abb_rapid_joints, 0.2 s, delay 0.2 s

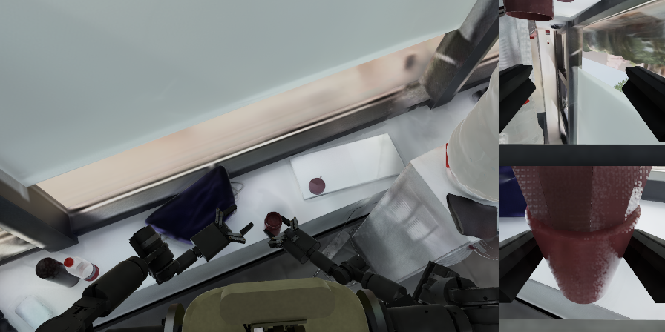R joints -83 78 35 -55 38 -13 -18, 422 -57 83, 69 56 -45, 63 -78 -1, 67. L joints -129 -110 -34 -46 0 93 -22, 428 49 207, 59 -80 -7, 81 59 0, 76. Camera -15 33 1518, 43 -1 -90, -7 -100 -2
T_ROB_R: MoveAbsJ [-82.8,78.2,35.1,-54.9,37.7,-13.1,-17.7], vmax, fine, tool0;
T_ROB_R: g_MoveTo 66.5;
T_ROB_L: MoveAbsJ [-129.1,-110.1,-34.4,-46.1,0.2,93.3,-21.8], vmax, fine, tool0;
T_ROB_L: g_MoveTo 76.4;

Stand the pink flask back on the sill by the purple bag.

T_ROB_R: MoveAbsJ [-79.5,82.1,34.6,-51.0,36.7,-10.9,-17.8], vmax, fine, tool0;
T_ROB_R: g_MoveTo 53.6;
T_ROB_L: MoveAbsJ [-129.0,-109.9,-34.3,-45.9,0.3,93.0,-21.9], vmax, fine, tool0;
T_ROB_L: g_MoveTo 77.6;
